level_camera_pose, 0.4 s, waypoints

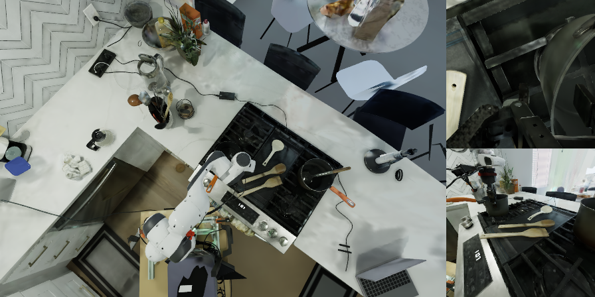R 69 1372 227, -8 99 6, -51 -9 85, 43. Camera 1491, 0 97 24, 100 0 0
R517843307492599506449491585043

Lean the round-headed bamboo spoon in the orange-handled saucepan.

R524829302499599510452491587043
